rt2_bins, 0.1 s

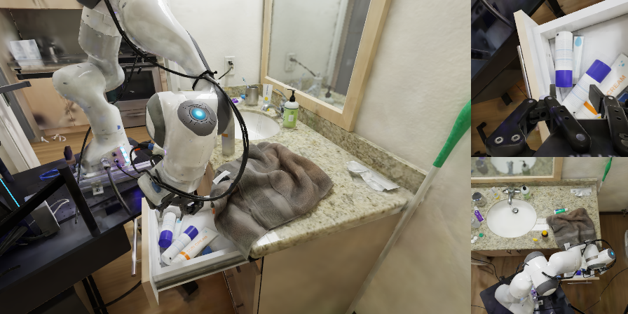R 507 -49 14, -41 -4 -91, 62 72 -31, 48. Camera 936 -251 461, -59 62 -52, 72 69 0

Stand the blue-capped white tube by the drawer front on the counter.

0 125 129 125 131 131 128 115
